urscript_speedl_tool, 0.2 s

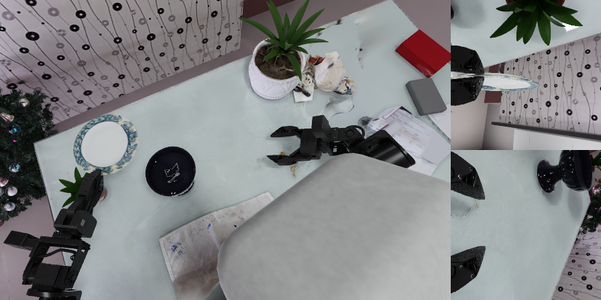R 149 793 271, -80 58 16, 21 3 98, 70. L -342 664 149, 9 30 95, 2 -95 30, 3. Camera 858, 0 95 31, 100 0 0

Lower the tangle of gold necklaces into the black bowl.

speedl(in_tool([-0.186, 0.025, -0.151, -0.22, -0.30, 0.03]), a=5) # right
rq_move(62) # right
speedl(in_tool([0.000, 0.000, 0.000, 0.00, 0.00, 0.00]), a=5) # left
rq_move(255) # left
